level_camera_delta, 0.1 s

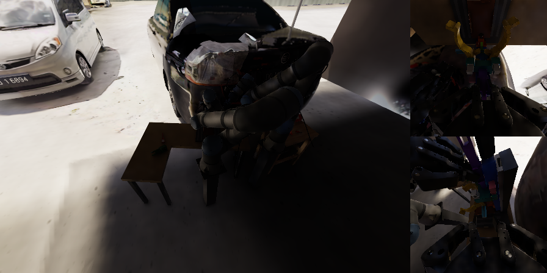R 134 707 983, -60 76 -25, 3 32 95, 42. L 29 653 979, 2 70 72, -100 0 3, 21. Camera 1448, 0 71 70, 100 0 0

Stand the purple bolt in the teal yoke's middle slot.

R500500500500500500501 L500503500500500500480
